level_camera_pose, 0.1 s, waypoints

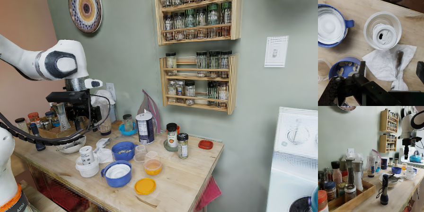R -323 337 689, -1 100 -5, -96 0 29, 75. Camera 516, -3 35 94, 100 8 0
R419584422499600495404500529075

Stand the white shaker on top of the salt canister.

R418588415499600496404501527075
